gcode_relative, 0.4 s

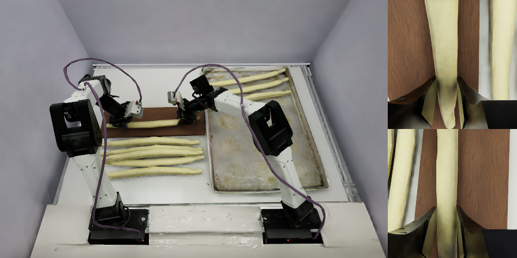R 396 102 53, -8 82 -57, 99 11 2, 27. L 387 325 41, -2 -48 -88, -100 4 0, 28. Camera -109 45 859, 50 -1 -87, -1 -100 1

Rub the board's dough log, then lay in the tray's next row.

T1 G91 G1 X48.9 Y2.5 Z0.4 A0.2 B-1.9 C0.0 S12.1
T2 G91 G1 X48.7 Y2.5 Z0.5 A0.1 B-1.7 C0.3 S12.1
